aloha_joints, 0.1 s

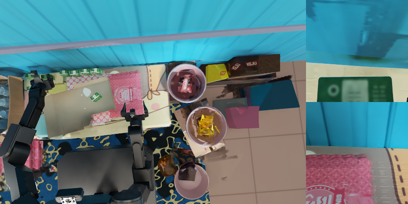R joints 1 6 -1 -114 -5 0 43, 447 -227 171, 94 1 -34, 2 -100 3, 99. L joints 50 -29 -59 53 63 23 -34, 652 310 66, 67 6 -74, 10 -100 0, 71. Camera 342 -328 1377, 9 0 -100, -8 -100 -1
[0.876, -0.503, -1.023, 0.928, 1.102, 0.408, -0.587, 0.71, 0.016, 0.107, -0.016, -1.983, -0.084, -0.002, 0.743, 0.99]

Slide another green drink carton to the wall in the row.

[0.888, -0.483, -1.025, 0.878, 1.100, 0.388, -0.573, 0.73, 0.016, 0.107, -0.016, -1.983, -0.084, -0.002, 0.743, 0.99]
